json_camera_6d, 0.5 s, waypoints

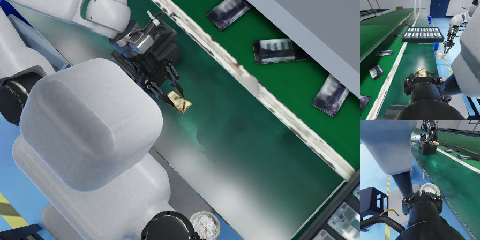R 25 289 1239, -31 -48 82, 91 -40 11, 7. L -3 -45 1208, 52 64 56, -67 72 -20, 28. Camera 1284, 0 -26 -97
{"right": {"position": [0.025, 0.289, 1.239], "rotation": [-0.281, -0.778, -0.562, 0.908, -0.405, 0.106], "gripper": 0.007}, "left": {"position": [-0.003, -0.045, 1.208], "rotation": [0.531, 0.270, -0.803, -0.667, 0.718, -0.199], "gripper": 0.028}}

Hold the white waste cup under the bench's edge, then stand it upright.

{"right": {"position": [0.023, 0.283, 1.215], "rotation": [-0.282, -0.778, -0.561, 0.908, -0.405, 0.106], "gripper": 0.000}, "left": {"position": [-0.024, -0.069, 1.210], "rotation": [0.538, 0.256, -0.803, -0.646, 0.738, -0.197], "gripper": 0.026}}
